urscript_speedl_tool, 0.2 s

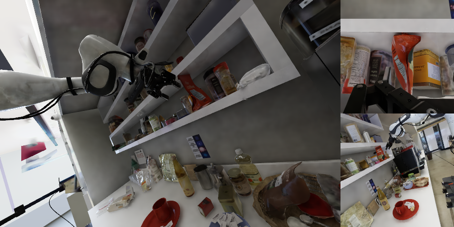R 79 -123 474, 60 64 47, -64 3 77, 88. Camera 483, 5 -10 99, 90 43 0

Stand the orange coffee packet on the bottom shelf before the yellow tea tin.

halt
